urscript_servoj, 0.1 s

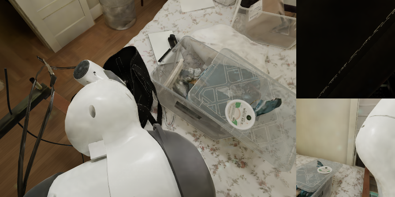R joints 37 -1 17 -145 -34 140 160, 316 331 208, 29 -19 -94, 94 23 25, 33. Camera 84 53 965, 35 24 -91, 57 -82 0
servoj([0.6389, -0.0106, 0.2974, -2.5315, -0.5859, 2.4501, 2.7859])
rq_move(161)

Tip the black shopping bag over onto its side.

servoj([0.6375, -0.0162, 0.2958, -2.5356, -0.5886, 2.4664, 2.7728])
rq_move(160)
